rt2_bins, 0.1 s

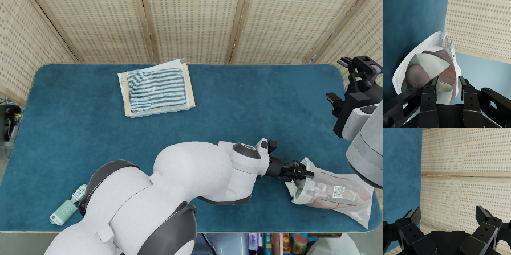R 620 -306 403, 84 22 -50, 48 13 87, 85. L 444 -375 76, -13 -98 -14, 18 -16 97, 30. Camera 270 15 871, 36 3 -93, 11 -99 1

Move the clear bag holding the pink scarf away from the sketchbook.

0 128 128 128 128 128 128 0 130 136 128 128 128 128 164
